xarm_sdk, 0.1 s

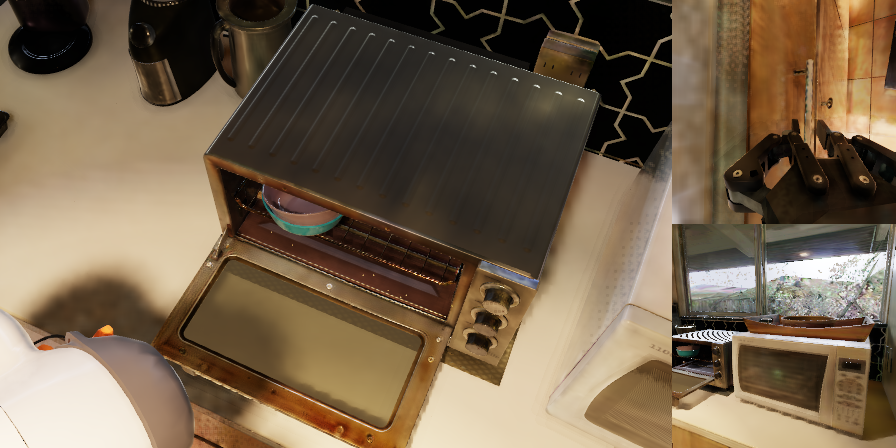R 482 -233 147, -27 -56 -79, -11 83 -55, 29. Camera 0 -143 1145, 28 -46 -84, -85 -52 0
arm.set_servo_cartesian([482.2, -232.8, 147.3, -145.1, -16.4, 176.1])
arm.set_gripper_position(282)

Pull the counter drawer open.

arm.set_servo_cartesian([482.8, -238.9, 126.4, -146.5, -15.4, 176.9])
arm.set_gripper_position(286)
